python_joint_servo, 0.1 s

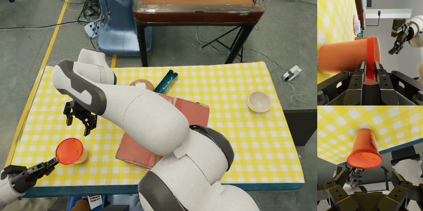R joints 29 49 16 -69 32 96 16, 424 302 200, -65 35 -68, -49 -87 2, 85. L joints 62 34 7 -136 -60 82 38, 305 417 116, 59 -80 0, 0 0 100, 16. Camera 228 -34 876, 40 0 -91, -1 -100 -1
right.servo_j([0.499, 0.847, 0.271, -1.211, 0.560, 1.671, 0.287])
right.gripper.move(0.085)
left.servo_j([1.078, 0.600, 0.114, -2.373, -1.055, 1.433, 0.668])
left.gripper.move(0.016)

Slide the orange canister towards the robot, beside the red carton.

right.servo_j([0.518, 0.925, 0.277, -1.169, 0.563, 1.713, 0.253])
left.servo_j([1.082, 0.619, 0.109, -2.353, -1.041, 1.426, 0.663])
left.gripper.move(0.000)
